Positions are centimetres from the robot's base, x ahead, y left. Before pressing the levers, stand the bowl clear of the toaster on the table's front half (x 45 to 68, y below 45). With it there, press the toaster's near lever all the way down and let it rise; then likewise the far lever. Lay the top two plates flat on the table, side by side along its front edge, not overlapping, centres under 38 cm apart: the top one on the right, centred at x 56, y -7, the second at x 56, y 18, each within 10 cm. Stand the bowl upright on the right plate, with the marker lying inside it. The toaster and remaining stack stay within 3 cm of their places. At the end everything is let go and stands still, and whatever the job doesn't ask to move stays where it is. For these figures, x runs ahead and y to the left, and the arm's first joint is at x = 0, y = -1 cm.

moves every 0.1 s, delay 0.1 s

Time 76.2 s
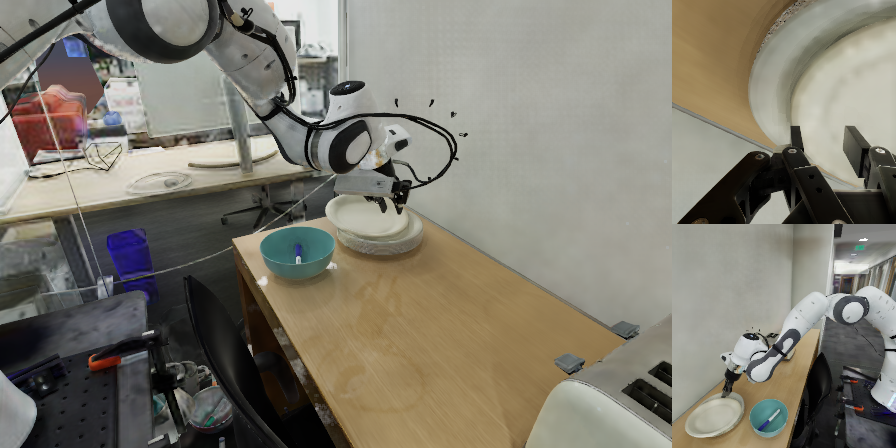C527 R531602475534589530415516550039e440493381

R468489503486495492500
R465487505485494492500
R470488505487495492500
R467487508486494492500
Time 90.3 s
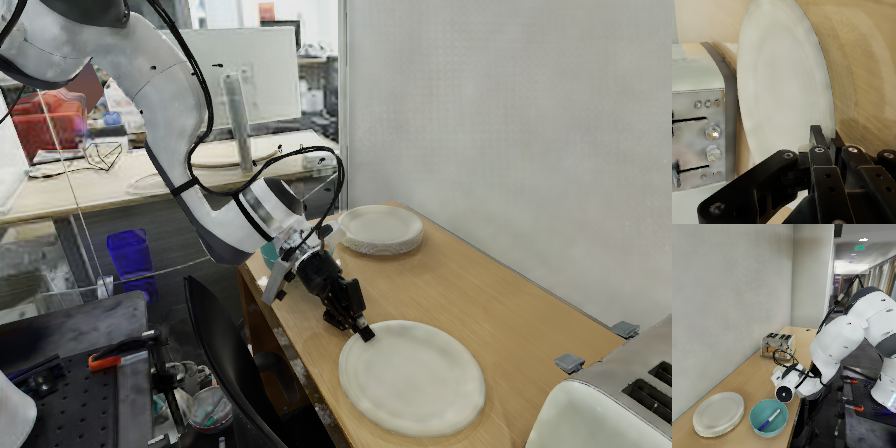C527 R511619380558547433468588535007e403496401

R499505501503501502493
R499505501503501502493
R499504501503500502493
R498504501503500502493
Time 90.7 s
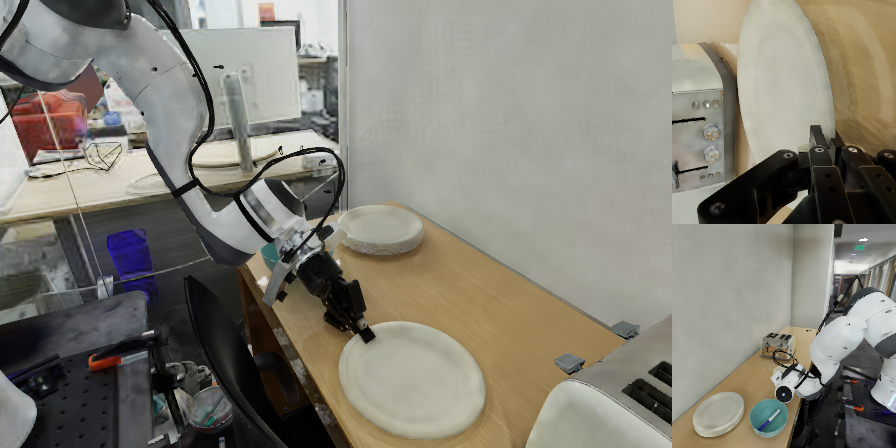C527 R511620380557548434468588536007e403496401

R498502500
R497501499
R497501499
R497501499
R497501499
R497500499
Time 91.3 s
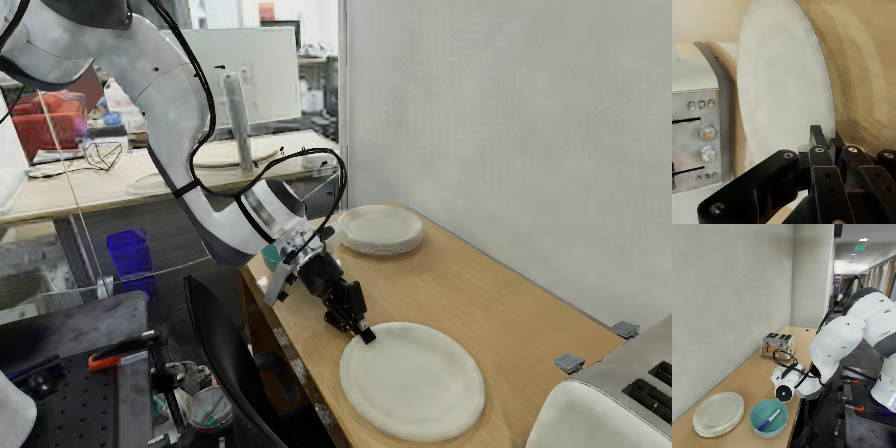C527 R511621380557549434467587537007e404496401

R497500499
R498499499
R498499499
R498499500
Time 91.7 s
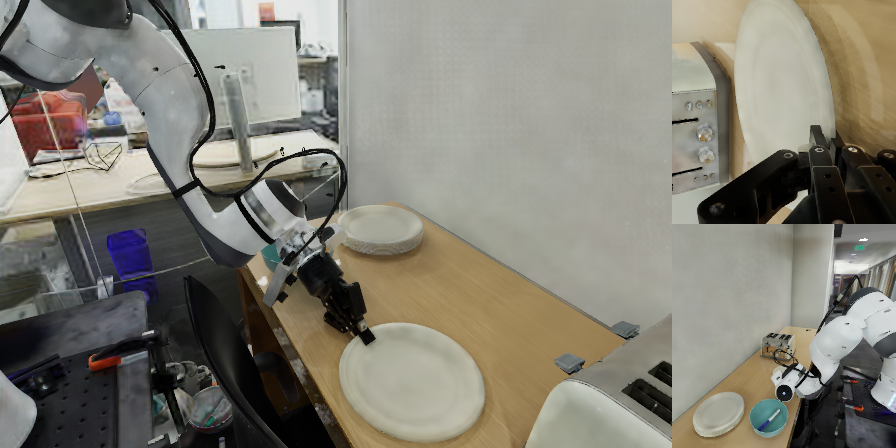C527 R511621380557550435467586538007e404496401

hold
hold
hold
hold
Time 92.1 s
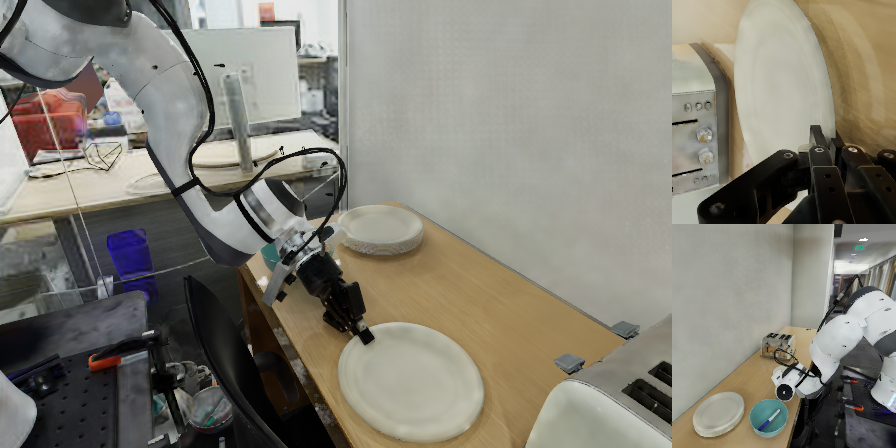C527 R511621380557551435467586538007e404495401

hold
R500500500499500500514
R500500500499500500513
R500499500499500500513
R502498500
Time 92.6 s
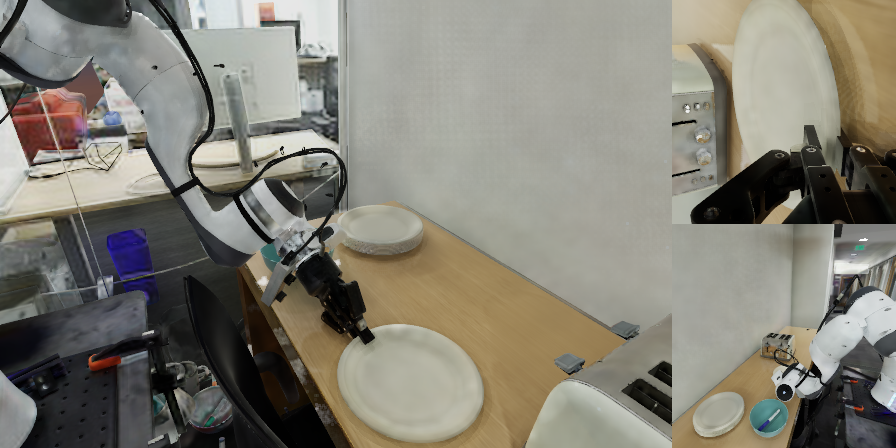C527 R510621380556551435466586538019e404495401

R503497499
R503497499
R503497499
R503497500
R502497500
R502497501
R502497501
R495494508
R488492516
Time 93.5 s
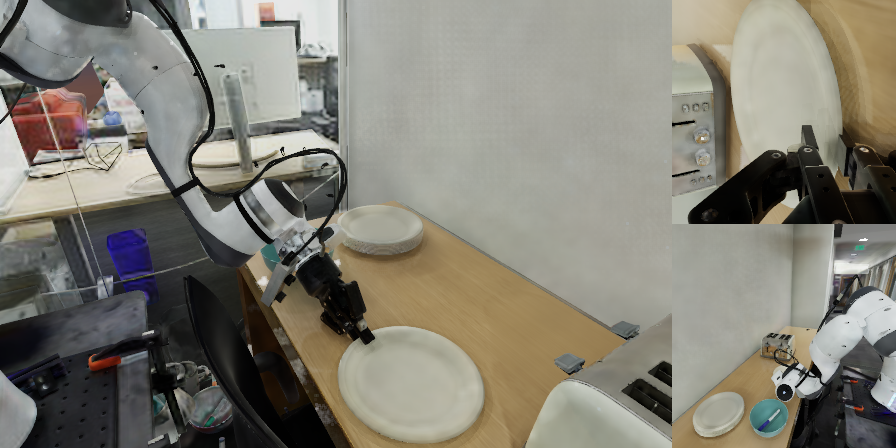C527 R510621380556551435466586538021e404495401

R480489524
R473488529
R466478536503498504500
R463468541506496508500
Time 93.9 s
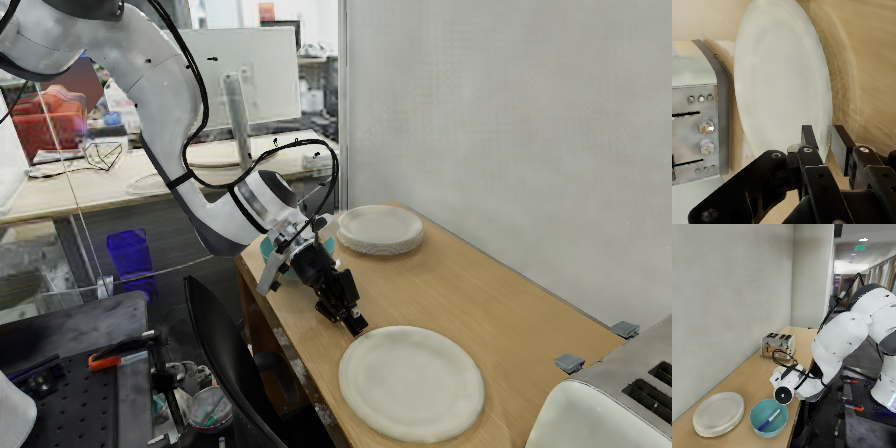C527 R507618387557551435466586537021e401492400

R460458544509494513500
R455452543511493516500
R454459538511494517500
R454469534510494517500
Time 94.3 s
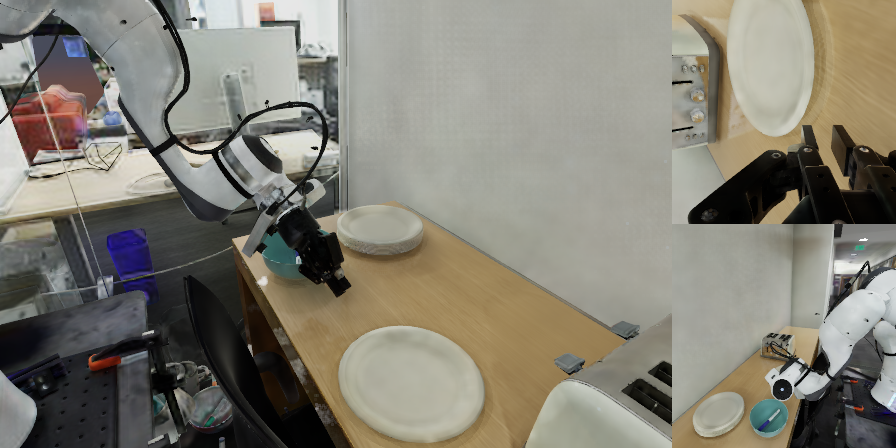C527 R499607403557561444455580541021e397479394

R456479531509494516500
R465490520506496512500
R467495520506496512500
R467498523507496512500
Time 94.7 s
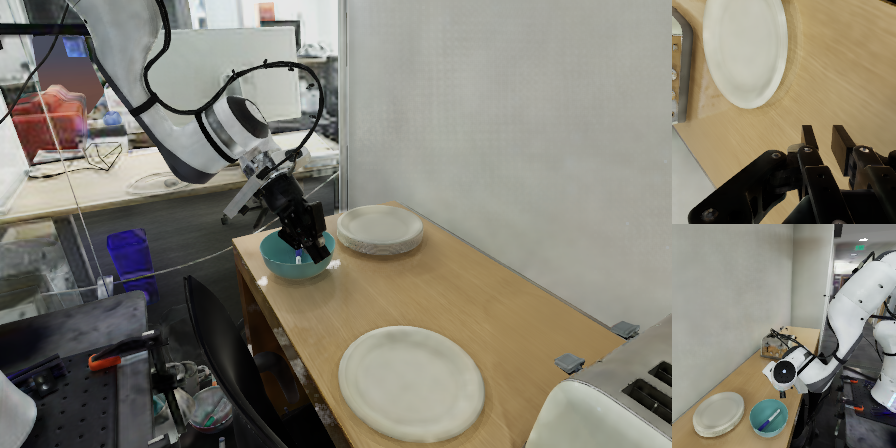C527 R490598414551573454442569544021e397466384

R465498530508494514500
R471499524507495511500
R472500527508495511500
R471502530508494512500
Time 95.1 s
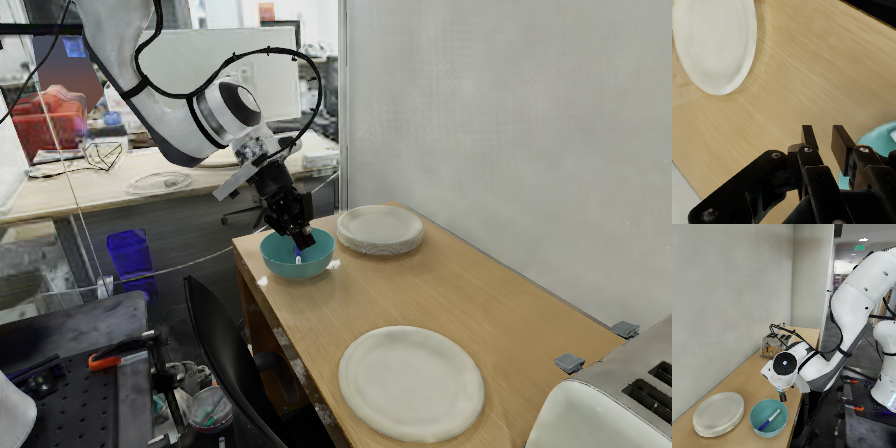C527 R482596422545580461433559545021e398462380

R467504536510493514500
R475505529508495510500
R475505531508495510500
R474506534509494511500
